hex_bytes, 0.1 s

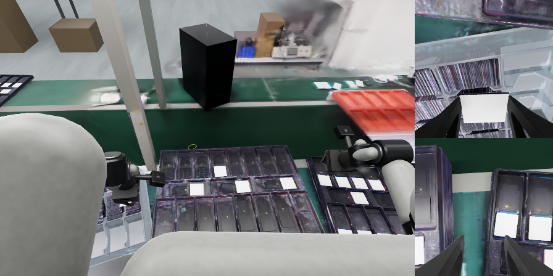R 433 566 425, -1 85 52, 100 1 0, 41. L -230 603 311, -10 100 -1, 17 1 -99, 46. Base. Camera 656, 1 73 69, 100 -2 0

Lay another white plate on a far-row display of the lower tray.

80080080080080080088D7FD7D47FE8037BD806858800800800
